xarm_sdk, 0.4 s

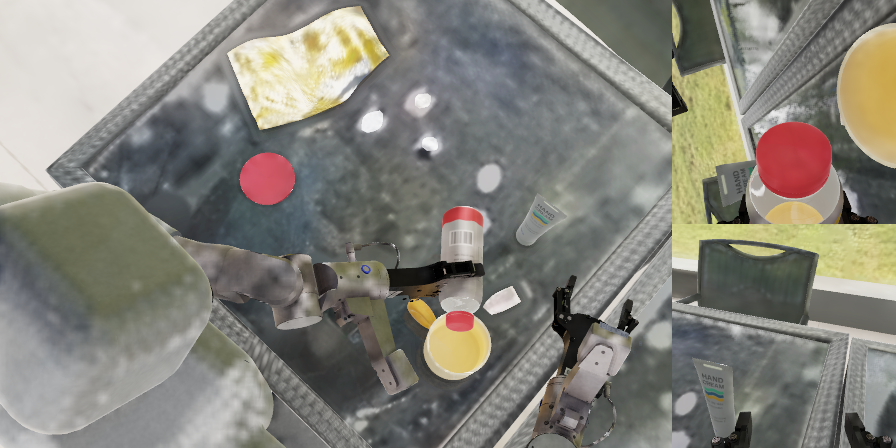R 464 -331 198, 92 27 -29, 28 -96 0, 70. L 383 -174 140, 68 -55 -48, -40 26 -88, 59. Camera 51 -226 1322, 23 19 -96, 65 -76 0
right.set_servo_cartesian([464.1, -331.0, 197.6, -179.3, -73.3, 15.4])
right.set_gripper_position(850)
left.set_servo_cartesian([383.0, -174.4, 140.1, -118.6, -2.4, -127.8])
left.set_gripper_position(710)

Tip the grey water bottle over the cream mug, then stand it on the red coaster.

left.set_servo_cartesian([385.3, -115.8, 140.2, -121.5, -13.0, -126.3])
left.set_gripper_position(217)
